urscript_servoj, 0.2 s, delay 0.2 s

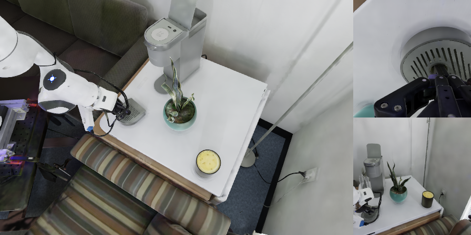R joints -10 44 13 -140 -4 206 -20, 525 64 33, 39 15 -91, -34 94 1, 0. Camera 712 -356 778, 4 45 -89, 100 -8 0
servoj([-0.1768, 0.7637, 0.2207, -2.4452, -0.0636, 3.6004, -0.3525])
rq_move(255)

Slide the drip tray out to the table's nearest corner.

servoj([-0.1814, 0.7430, 0.2123, -2.4708, -0.0577, 3.5805, -0.3480])
